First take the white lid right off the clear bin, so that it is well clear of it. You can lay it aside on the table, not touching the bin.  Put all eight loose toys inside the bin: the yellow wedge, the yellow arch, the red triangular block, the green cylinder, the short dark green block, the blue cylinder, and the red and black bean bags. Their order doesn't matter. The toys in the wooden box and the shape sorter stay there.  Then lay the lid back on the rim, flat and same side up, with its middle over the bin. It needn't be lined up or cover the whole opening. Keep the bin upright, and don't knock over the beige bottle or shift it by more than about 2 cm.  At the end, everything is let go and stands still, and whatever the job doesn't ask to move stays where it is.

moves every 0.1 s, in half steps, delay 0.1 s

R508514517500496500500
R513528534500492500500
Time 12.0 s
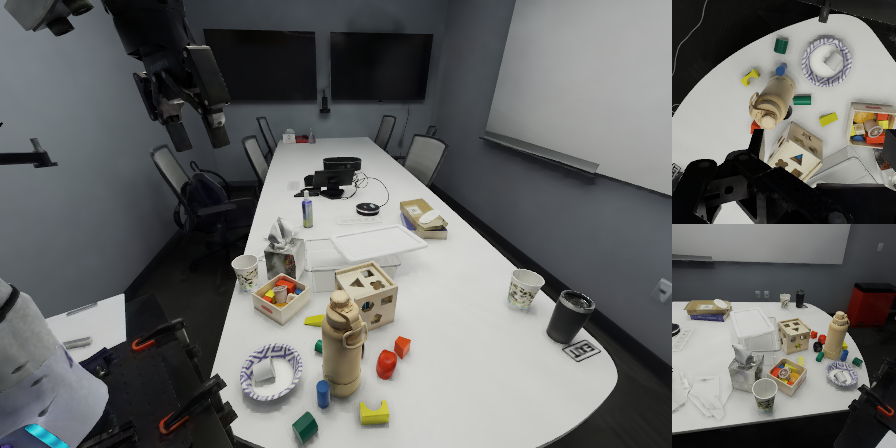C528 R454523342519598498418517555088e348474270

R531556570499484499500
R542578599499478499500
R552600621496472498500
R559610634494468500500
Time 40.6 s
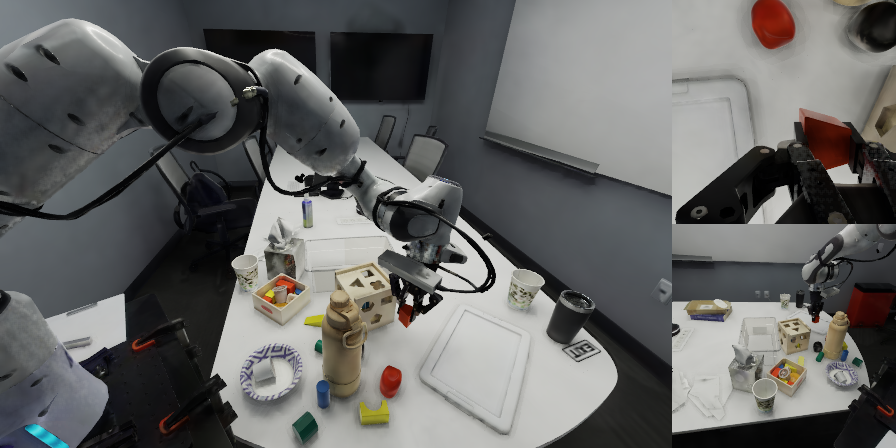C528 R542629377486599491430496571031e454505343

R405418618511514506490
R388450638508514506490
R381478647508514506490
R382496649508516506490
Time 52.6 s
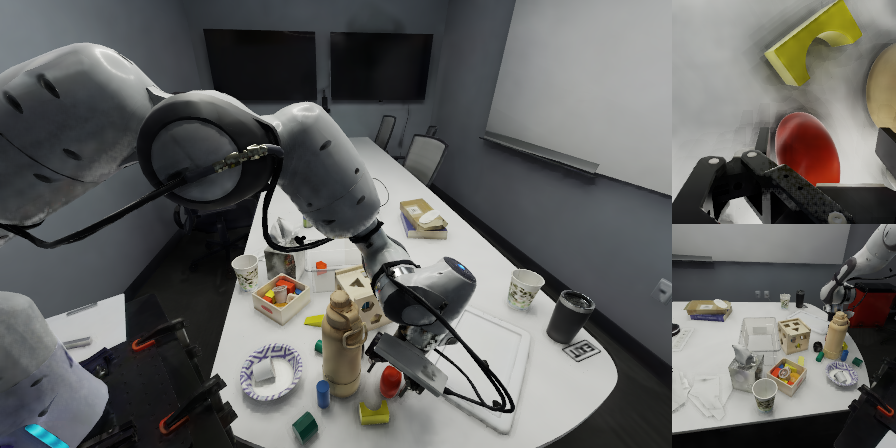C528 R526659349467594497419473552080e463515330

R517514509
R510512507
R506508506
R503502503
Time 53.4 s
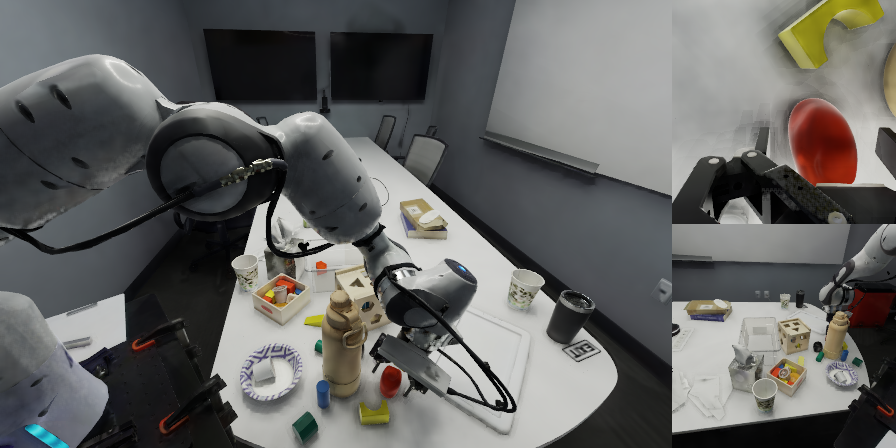C528 R529661350469595498418475552080e464518330

R496496498
R496496498
R496496498
R496496498
R496496498
R494496500500498500460
R494498500500498500460
R496498498500500500460
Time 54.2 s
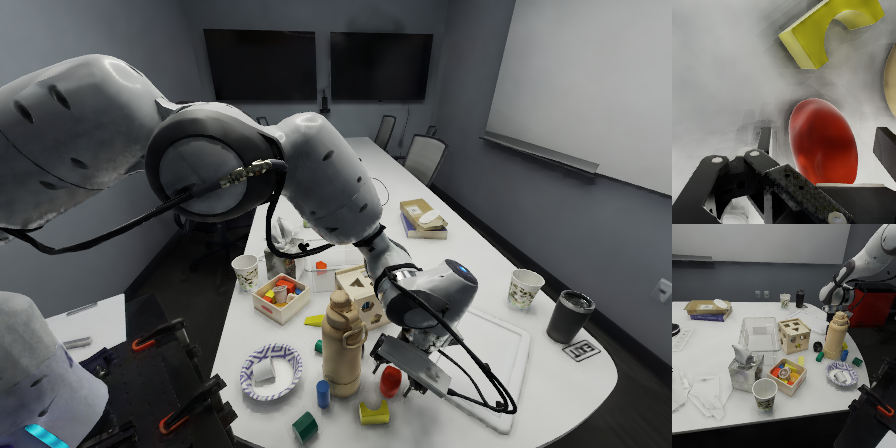C528 R529661350469595498418474552072e464518330

R496498498499500501460
R496498498499500501460
R496498498499500501460
R496476498499500501462
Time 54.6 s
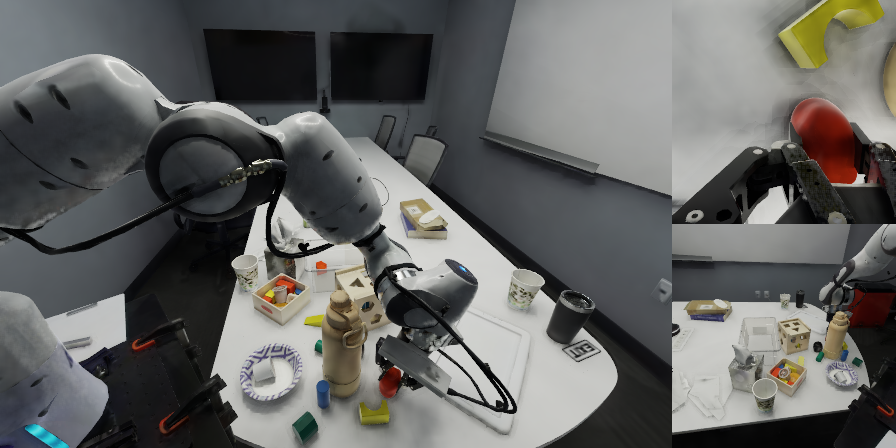C528 R529661350469595498418474551039e464517330

R496454498500500500462
R496426498500498500462
R496404498
R494398497
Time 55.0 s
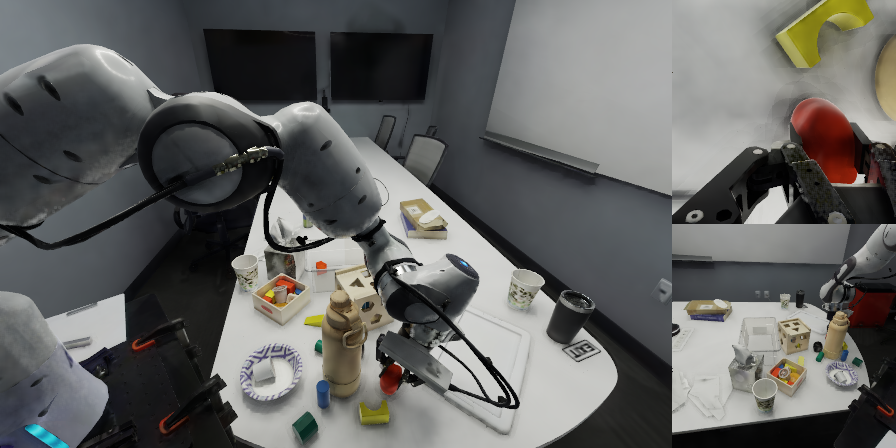C528 R529657350470595498418475551039e463514329

R492400497
R490422496499496501490
R489442494
R489466494
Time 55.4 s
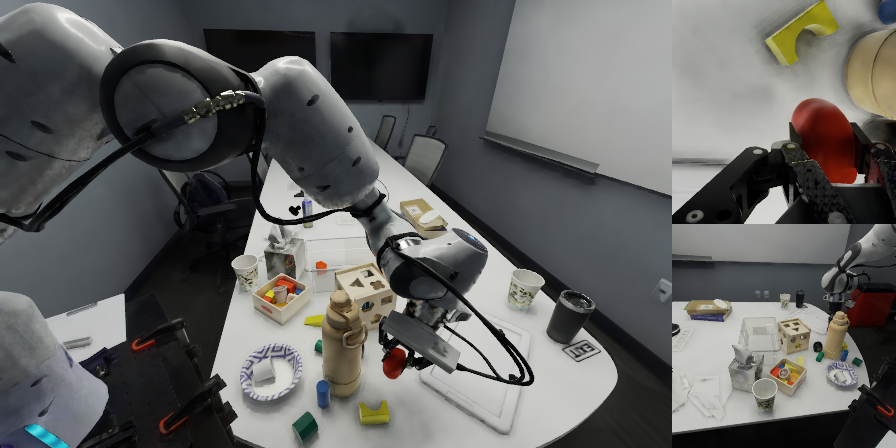C528 R530644351470595499417475550039e460505329

R490482493
R492492494
R496494496
R500494497
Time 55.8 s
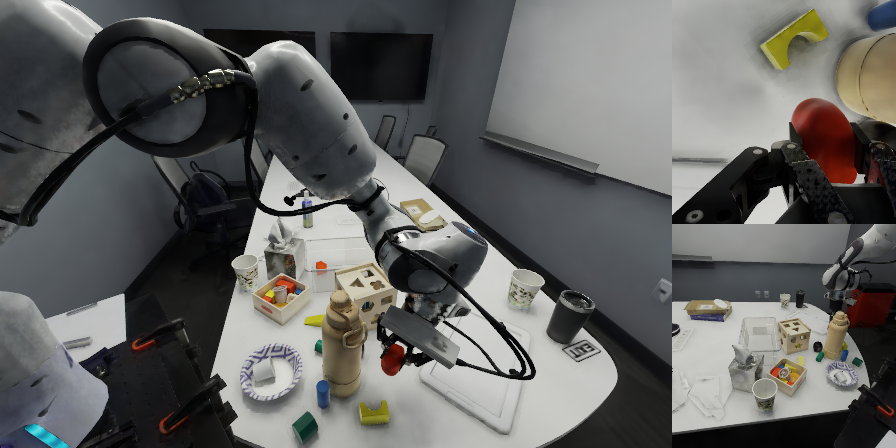C528 R529641350470595499417475550039e459502328

R501494499
R503496500
hold
hold
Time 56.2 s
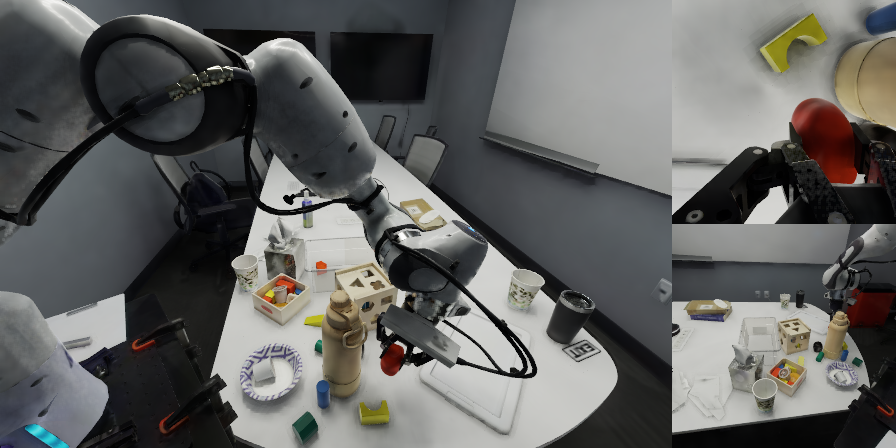C528 R528641350469595498417474549039e459501328

hold
R503480500
R503458500
R500418508500498497490
R495388518502496496490
R479382545502494496490
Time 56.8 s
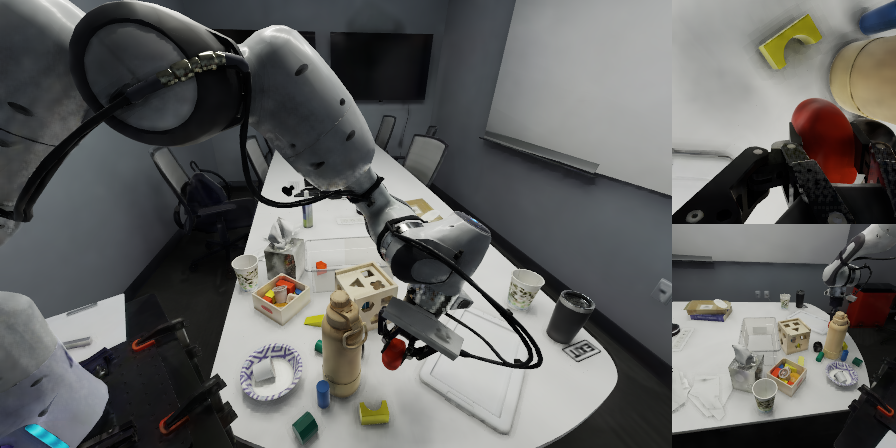C528 R529635351470595498416475549038e457498328

R464388570502494496490
R447416603502494496490
R436442627502494496490
R430470647502494496490
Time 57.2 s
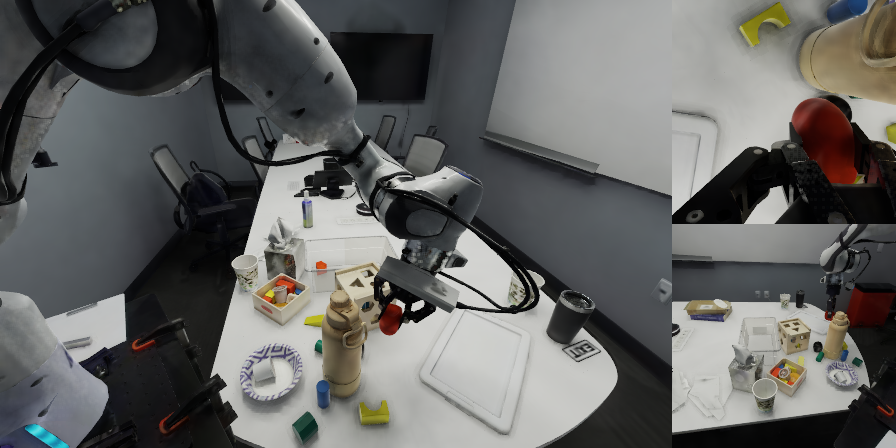C528 R526618362472596498414476544038e450489331

R429488657502496496490
R433500661502496493490
R438506664502498493490
R444506664503498492490
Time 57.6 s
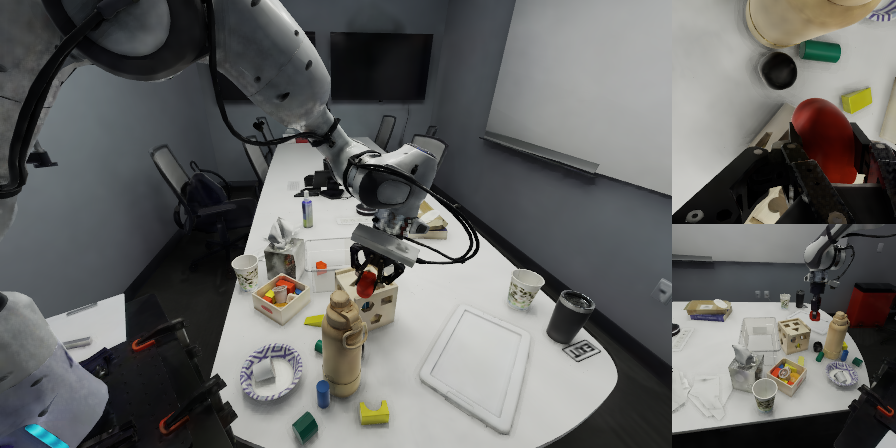C528 R514615386473596497411476539038e445486338

R448508666503498492490
R457510669503498492490
R462512675504498490490
R466524679504498490490
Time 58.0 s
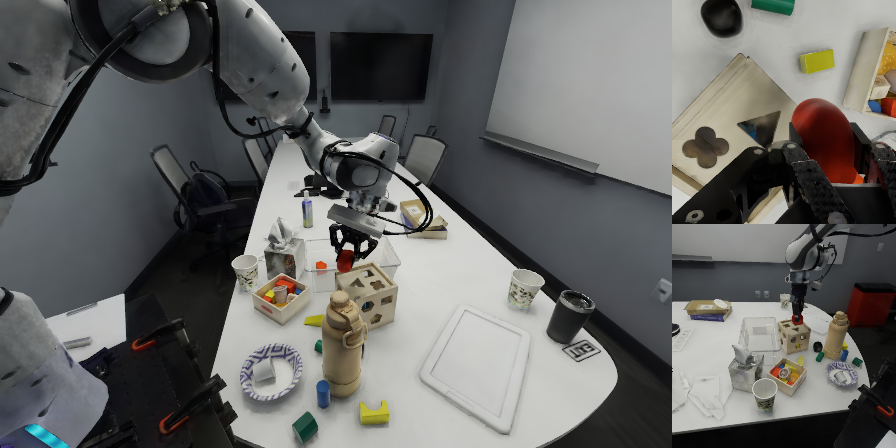C528 R502613410475597496409478535038e440487346

R468536680503498492490
R472560671504498493490
R475578659504498493490
R489608624503498494490
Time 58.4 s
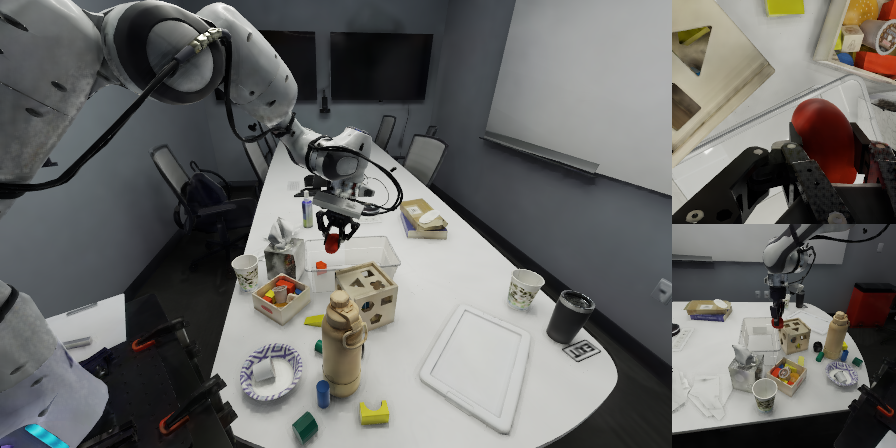C528 R493615434479598496407481531038e438493356

R501630596
R517654564504502496490
R526670542504502496490
R529664528506502494490
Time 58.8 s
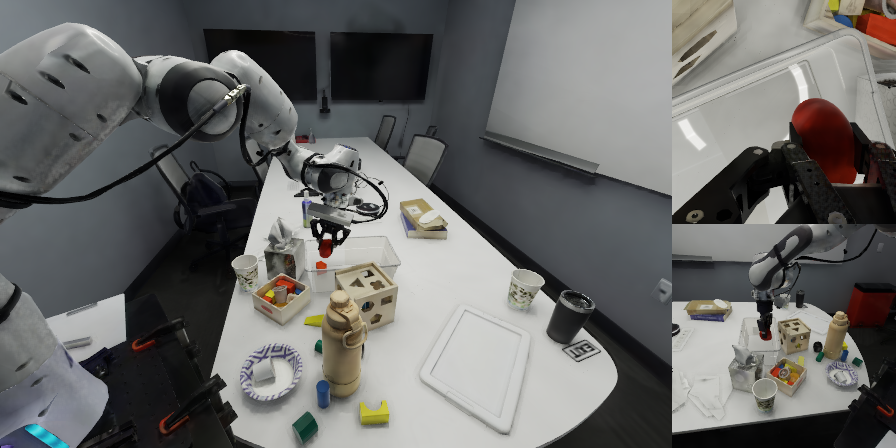C528 R488631445480598495406483528038e439507364

R528650523506502494490
R526622525506502494490
R523600525506502497490
R522576526506502497490
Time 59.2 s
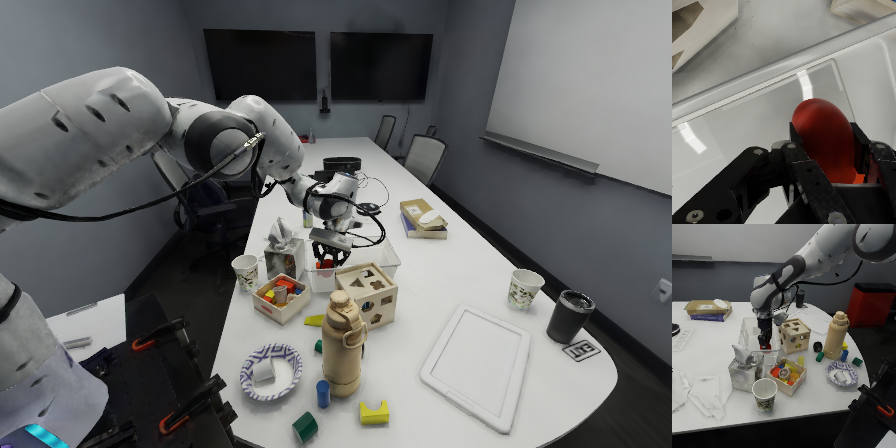C528 R489650445481598495406483528038e441521368

R522560523504500496490
R521542522504500496490
R518530519504500496490
R515524516
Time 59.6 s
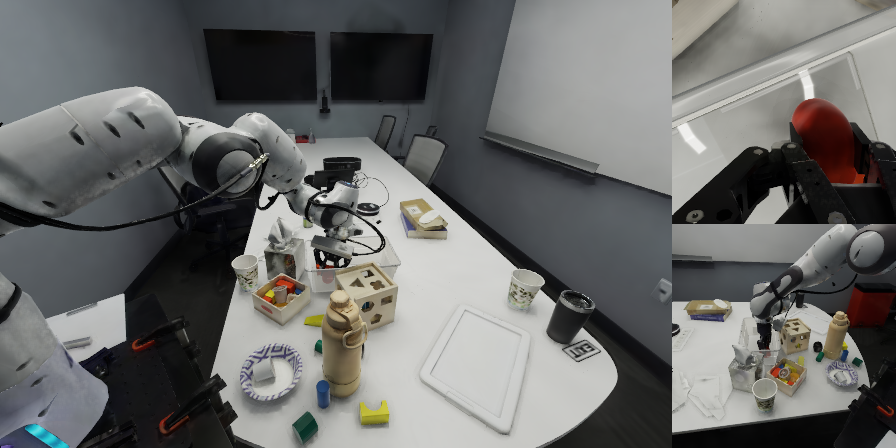C528 R490656447481598496406483528038e442527368

R514520512
R513520510
R513520510
R511520509
